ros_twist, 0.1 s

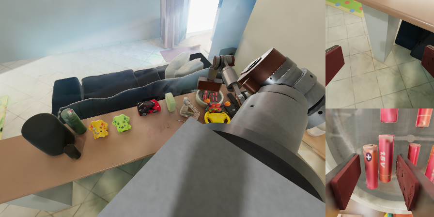R 317 -845 49, 0 0 -100, -86 -50 0, 36. L 546 424 75, 74 1 -68, 1 -100 0, 84. Base. Head -49 52. Camera 41 -49 882, 41 -47 -78, -75 -66 0

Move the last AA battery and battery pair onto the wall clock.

right_twist: {linear: {x: 0.000, y: 0.000, z: 0.000}, angular: {x: 0.00, y: 0.00, z: 0.00}}
right_gripper: {position: 0.042}
left_twist: {linear: {x: 0.000, y: 0.000, z: 0.000}, angular: {x: 0.00, y: 0.00, z: 0.00}}
left_gripper: {position: 0.084}
cmd_vel: {linear: {x: 0.000, y: 0.000}, angular: {z: 0.00}}
head: {pan: 0.00, tilt: 0.00}
